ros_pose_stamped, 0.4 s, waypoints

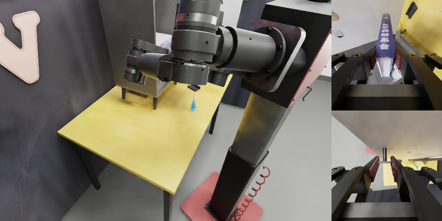R 380 -342 566, -11 32 -94, 95 31 0, 29. L 396 -25 391, 81 -44 -39, -19 43 -88, 35. Camera -227 733 855, 56 -51 -66, -67 -74 0
right_pose: {position: {x: 0.3803, y: -0.3416, z: 0.5662}, orientation: {x: -0.577, y: -0.798, z: -0.101, w: 0.141}}
right_gripper: {position: 0.0292}
left_pose: {position: {x: 0.3962, y: -0.0246, z: 0.3910}, orientation: {x: -0.317, y: 0.773, z: -0.427, w: 0.347}}
left_gripper: {position: 0.0350}

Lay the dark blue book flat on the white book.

right_pose: {position: {x: 0.3800, y: -0.3412, z: 0.5671}, orientation: {x: -0.579, y: -0.797, z: -0.099, w: 0.140}}
right_gripper: {position: 0.0189}
left_pose: {position: {x: 0.4158, y: -0.0070, z: 0.4328}, orientation: {x: -0.298, y: 0.676, z: -0.575, w: 0.353}}
left_gripper: {position: 0.0000}
